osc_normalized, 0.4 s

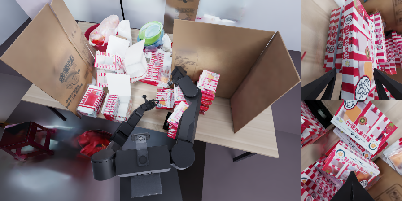R 597 -311 287, -6 11 -99, 89 46 0, 0. L 550 -137 124, 46 -78 -42, -10 -52 85, 62. Camera -158 -43 1390, 50 -3 -86, -11 -99 -2

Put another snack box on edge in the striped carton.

[0.000, 0.000, 0.000, 0.000, 0.000, 0.000, 0.99, -0.026, -0.110, 0.027, -0.007, -0.006, -0.003, -0.24]
